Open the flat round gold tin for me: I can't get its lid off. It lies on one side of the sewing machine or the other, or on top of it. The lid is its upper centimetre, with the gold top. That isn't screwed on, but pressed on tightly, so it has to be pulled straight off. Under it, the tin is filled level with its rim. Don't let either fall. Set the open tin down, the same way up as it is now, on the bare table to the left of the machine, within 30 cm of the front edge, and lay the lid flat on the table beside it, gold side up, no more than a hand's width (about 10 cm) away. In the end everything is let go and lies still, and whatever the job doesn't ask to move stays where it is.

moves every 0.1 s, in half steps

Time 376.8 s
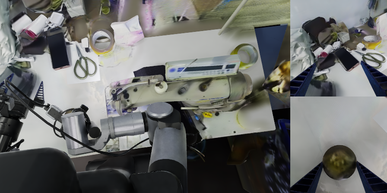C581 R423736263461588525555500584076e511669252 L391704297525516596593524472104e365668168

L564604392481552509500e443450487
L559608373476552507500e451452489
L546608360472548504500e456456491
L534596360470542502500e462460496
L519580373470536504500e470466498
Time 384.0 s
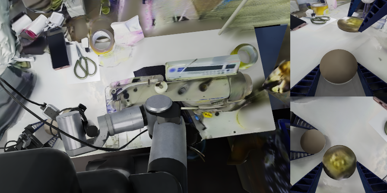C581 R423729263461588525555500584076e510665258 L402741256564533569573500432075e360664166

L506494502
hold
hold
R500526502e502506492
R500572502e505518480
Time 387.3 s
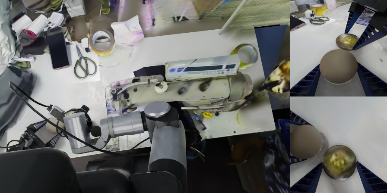C581 R422743264460588526555500584076e510669253 L403742256565532569573500431075e361665167

L484502495498498502490
R500500500500500500514 L488502495498498502514
R500500500500500500511 L496502496500500502514
R500500500500500500508 L498502496500500502511
hold
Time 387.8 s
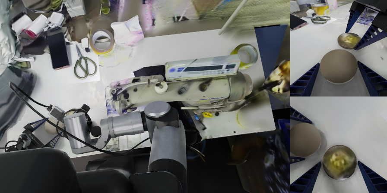C581 R422743264460588526554500584086e510669253 L402742256564532570573500432088e361665166

hold
hold
hold
R502474500500500500505 L498476494498502500511
R502448500500500500505 L494450492498502500511
R492410502500500502515 L495408490502502500511
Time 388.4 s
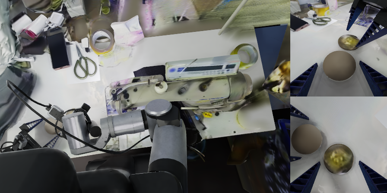C581 R423736263461589526555500583093e511667255 L400736255564534569573500432099e358660164

R492386502500500502513 L495386486502500500506
R490424503502498504507 L501426490
R492472504 L508470498
L506492500
R496496498 L506494500
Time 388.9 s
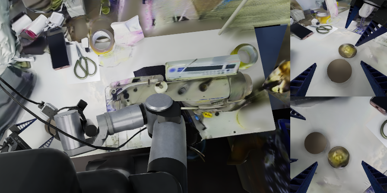C581 R422725264460588526555500584102e510664258 L399725253564534569574500432102e354651158

R496496498 L506494500
R496496498 L506494500
L504494500
hold
hold
hold
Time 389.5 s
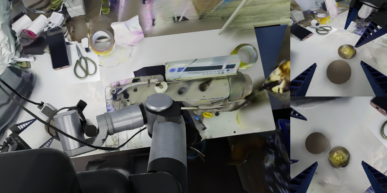C581 R422724264460588526555500584102e510664259 L399724253564533569573500432102e354651158

hold
hold
hold
hold
hold
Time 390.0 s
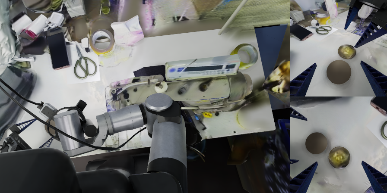C581 R422724264460588526555500584102e510664259 L399724253564533569573500432102e353651158

hold
hold
hold
hold
hold
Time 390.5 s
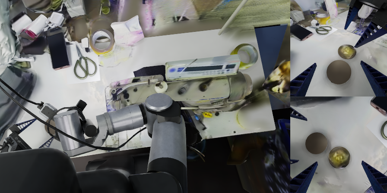C581 R422724264460588526555500584102e510664259 L399724253564533569573500432102e353651158

done
